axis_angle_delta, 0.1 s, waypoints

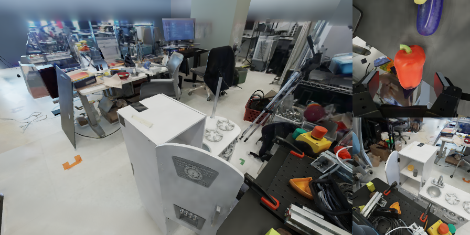R 24 285 431, 1 27 -96, -86 -49 -15, 64. Camera 311 462 783, 59 -57 -57, -70 -72 0

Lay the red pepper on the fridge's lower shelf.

position: -0.1 0.6 -2.3; rotation: -0.98 -0.20 -0.07 0.3; gripper: 7.2
